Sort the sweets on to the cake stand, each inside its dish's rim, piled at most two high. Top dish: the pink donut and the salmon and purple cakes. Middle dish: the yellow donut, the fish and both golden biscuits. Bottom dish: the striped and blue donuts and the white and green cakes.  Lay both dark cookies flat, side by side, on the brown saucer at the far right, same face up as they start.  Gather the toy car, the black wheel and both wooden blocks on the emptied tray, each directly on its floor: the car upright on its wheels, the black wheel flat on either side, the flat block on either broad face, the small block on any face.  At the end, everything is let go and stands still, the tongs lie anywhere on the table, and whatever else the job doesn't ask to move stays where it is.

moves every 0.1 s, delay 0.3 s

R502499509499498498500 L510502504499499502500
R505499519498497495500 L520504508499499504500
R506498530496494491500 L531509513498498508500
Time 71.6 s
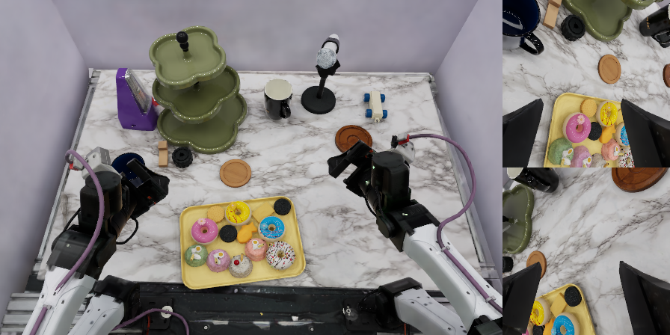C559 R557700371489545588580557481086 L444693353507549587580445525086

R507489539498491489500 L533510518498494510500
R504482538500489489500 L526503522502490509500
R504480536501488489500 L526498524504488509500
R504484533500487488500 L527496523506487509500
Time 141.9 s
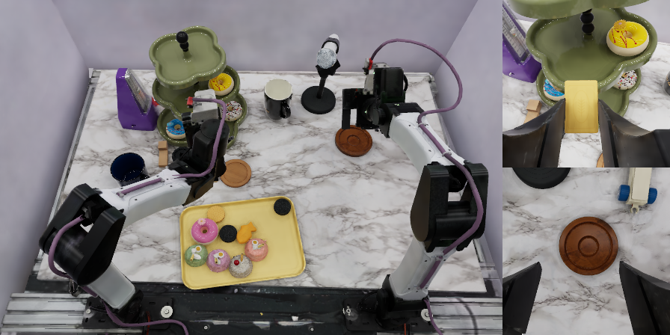C559 R574708412496570571600500506086 L468691401475515596597501525035

L489487510504495501490
L491487507504495501490
L493488505503496501490
L495487503503497500490
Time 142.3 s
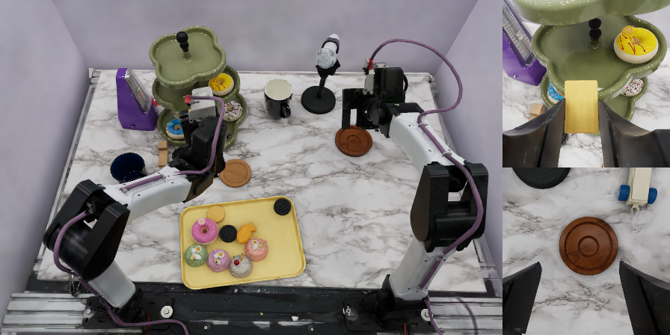C559 R574708412496570571600500506086 L466691403472514595596501529035

L495488503503497501490
L495489503503497501490
L495489503503497501490
L496490503502498500490
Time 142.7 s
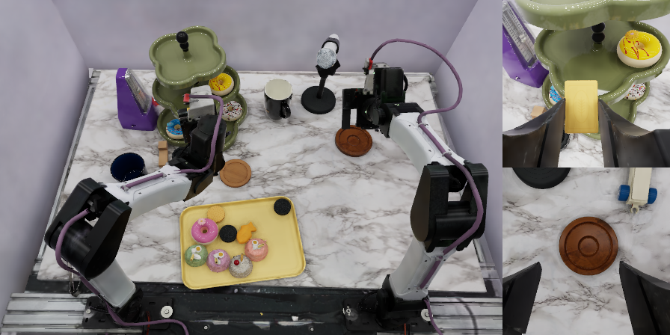C559 R574708412496570571600500506086 L465691404470513595595501530035

L497494502
L498498500
L500501499
hold
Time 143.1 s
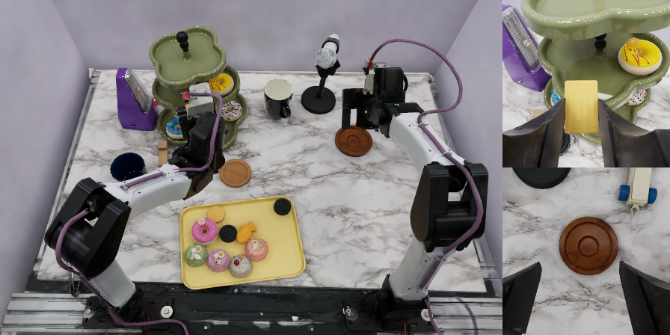C559 R574708412496570571600500506086 L464689404468510594595500532035

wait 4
L496504510
L491506521
L489508529
L491508533
L498504523501503500490
L502501521502504499490
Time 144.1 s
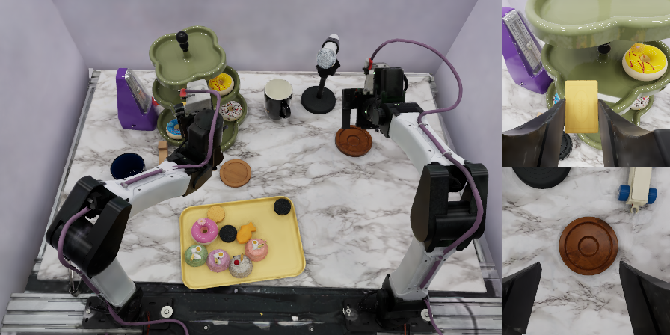C559 R574708412496570571600500506086 L462689407466511593594501534035

L502499518503503499490
L501498519503503499490
L500502516503502499490
L501503512502503499490
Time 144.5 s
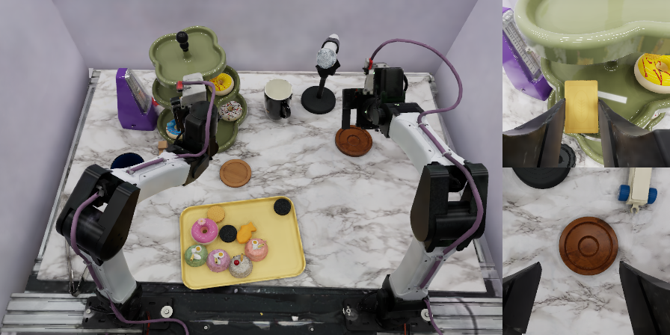C559 R574708412496570571600500506086 L459692414466512593594502534035

L503503511503503499490
L504501509503503499490
L504502508503502499490
L503503507502502499490
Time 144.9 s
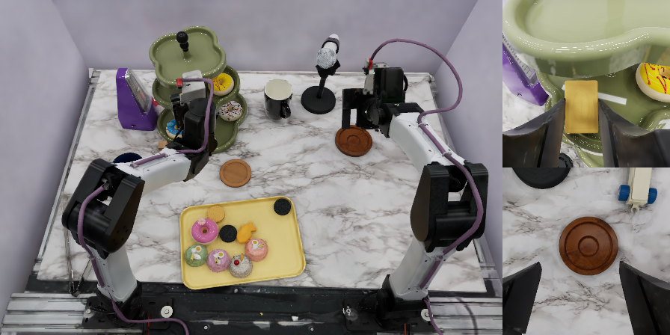C559 R574708412496570571600500506086 L457694417466512593594503534035

L503502506502502498490
L503503505
L502504505
L503504504
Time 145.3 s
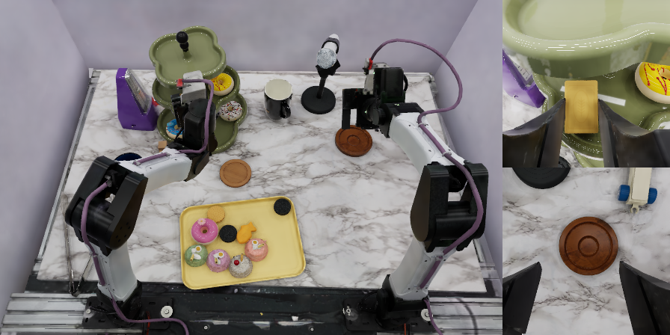C559 R574708412496570571600500506086 L458695419466511593594502534035

L502504504
L502504503
L502504503
L502504503
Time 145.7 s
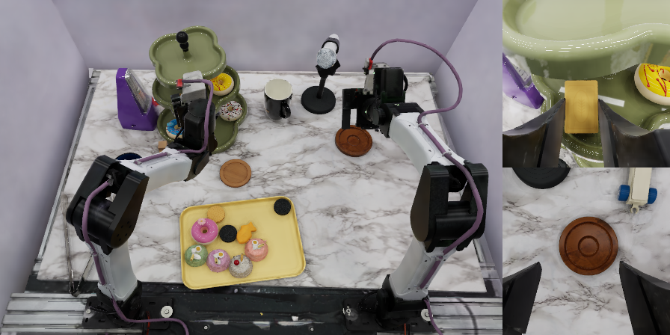C559 R574708412496570571600500506086 L458695419466510594594501534035

L502504503
L502503502
L502503501
hold
hold
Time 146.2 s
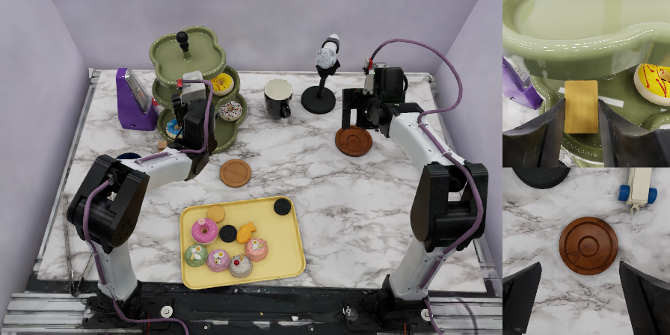C559 R574708412496570571600500506086 L458696420467510594594501533035

L500499500500500500514
L500500500500500500511
L500500499500500500510
hold
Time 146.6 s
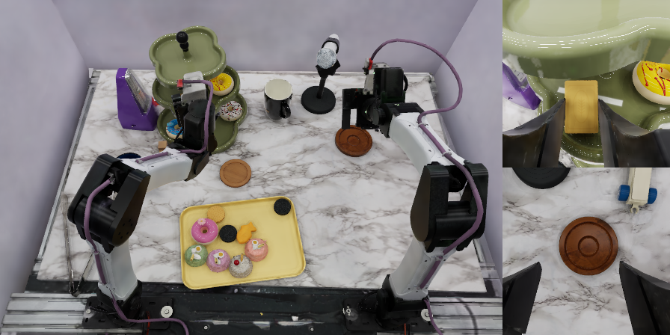C559 R574708412496570571600500506086 L458696420468510594595501532035

hold
hold
hold
hold
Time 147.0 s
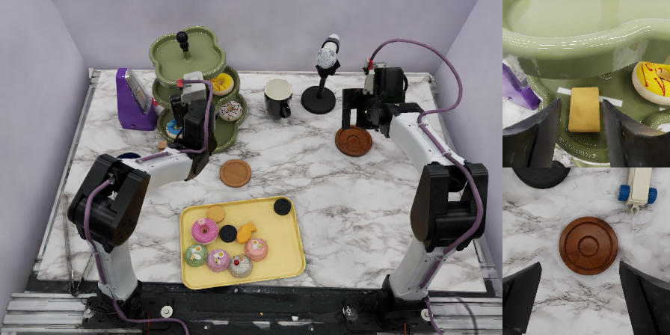C559 R574708412496570571600500506086 L458696420468510594595501532046

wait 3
R491499493500499500500 L502493495
R482499485499498500500 L504486490
R472501477498496500500 L506483481
R463502469498493500500 L508480473
R462501467499492500500 L511480467
R464502467498491500495 L511483464498500499500
R465503468498491500495 L509487461496501499500
R464504468498490500500 L507489459494501500500
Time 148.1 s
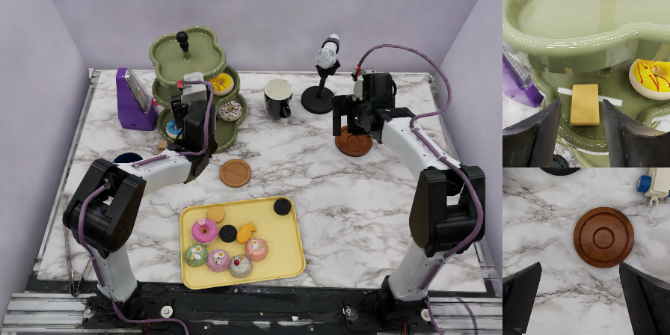C559 R565710407492572569599500512086 L460693416469510594595500531046

R473504474498492500500 L504492467494501500500
R473504473498491500493 L499495468492502500510
R472504473498490500493 L493502468489504500510
R466506467496487499495 L490505464486506500508
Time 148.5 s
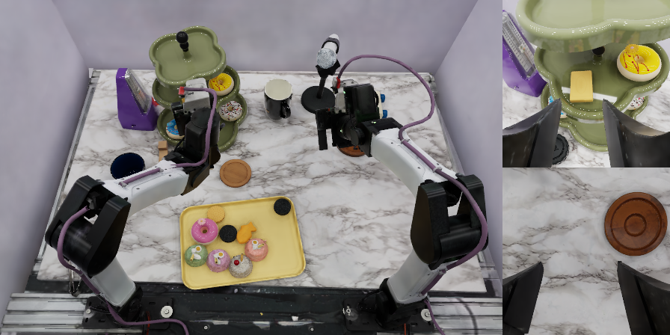C559 R554712398485574566597500523082 L464688406472511595596499528046

R470504472497489499500 L494504470488507500500
R471504472497488499493 L490506473487508500513
R471507469496487498493 L486513474485510501513
R467509463495485498495 L480518472482511501510
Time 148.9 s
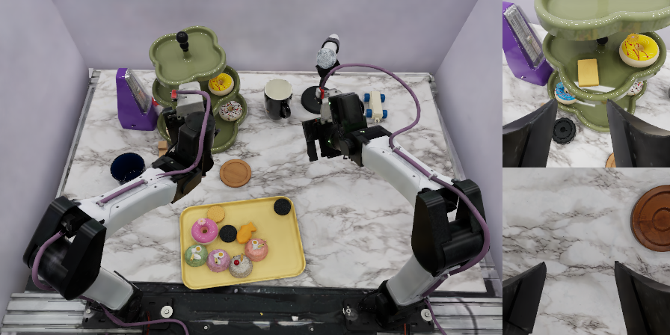C559 R544713391478575562594500534076 L462684397476518595597498525055

R472507468496486498500 L482514476485509501500
R473506467496486498493 L482513477485510500507
R473506467496485498493 L482516478484511501507
R467506463495483497495 L477520477482513501506
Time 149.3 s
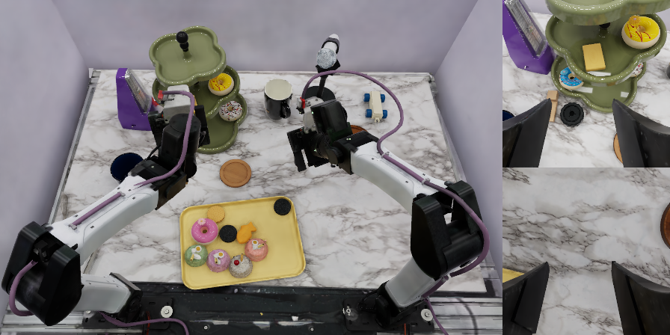C559 R535714385473577558590500543069 L458684392483526595598499517067

R473506467495485497500 L481517480485511502500
R474507467495485497500 L483517479485512502500
R474507468496485497500 L483519478484514503500
R467508465496483496500 L477522477483515503500
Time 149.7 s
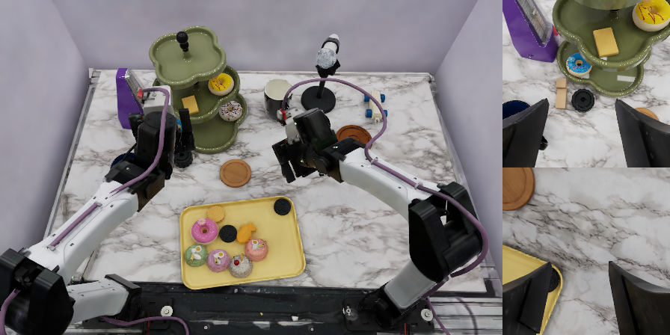C559 R526716378466578552584500555063 L450685387491536593599498511074

R472508470496486497500 L480517480486512503500
R472509470495486496500 L487516481488512503500
R472509473495487496500 L491516481489512503500
R466508469495485495500 L488517481490512502500
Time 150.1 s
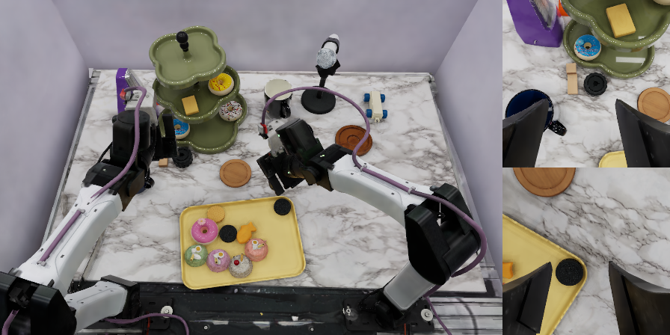C559 R517717369461580546576500565063 L442688383497547588600498504074

R469505474497487497500 L487514484492509502500
R469503475497487497500 L495510487494507502500
R470503475497488497500 L503507491496506502500
R464503471497486496500 L505505493497505502500
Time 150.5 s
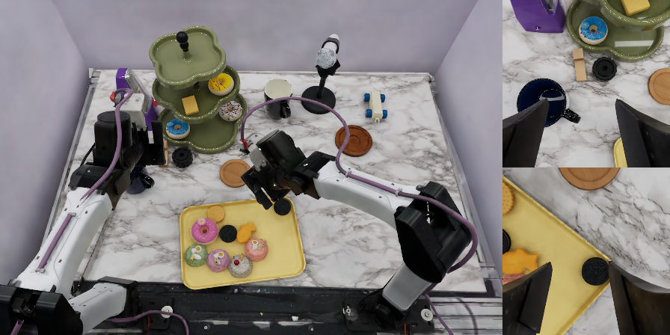C559 R508719361458583538567500574063 L437692380503554584600499497074

R471504474498488497500 L503504494497504502500
R474504475498490497500 L503504494497503502500
R479504479498492497500 L502503495498503501500
R477503481498493497500 L502501497
